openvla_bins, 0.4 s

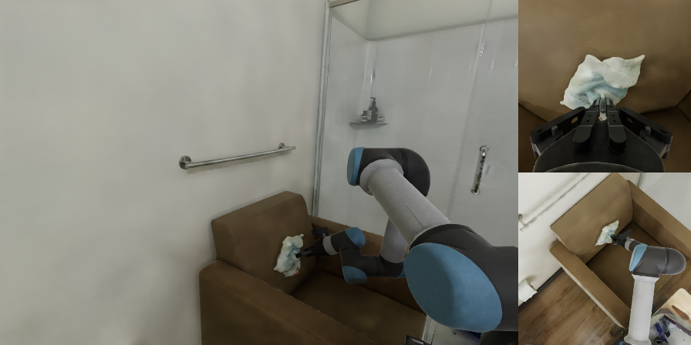R 185 372 1132, -65 45 61, 71 6 71, 10. Camera 448, 2 -97 -23

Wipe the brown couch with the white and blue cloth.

131 147 130 121 128 141 0
